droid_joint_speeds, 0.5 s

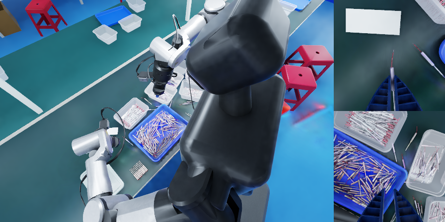R joints -73 -73 65 -129 103 -78 150, 329 -176 218, 19 5 -98, 26 -97 0, 15. L joints -50 41 -48 -79 -119 -67 -77, 460 132 66, 19 -25 -95, -78 -63 1, 5. Camera 62 257 917, 22 -45 -86, -90 -44 0

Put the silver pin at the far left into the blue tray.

[0.00, 0.00, 0.00, 0.00, 0.00, 0.00, 0.00, 0.86, 0.06, 0.00, -0.04, -0.24, -0.11, -0.05, -0.22, 1.00]
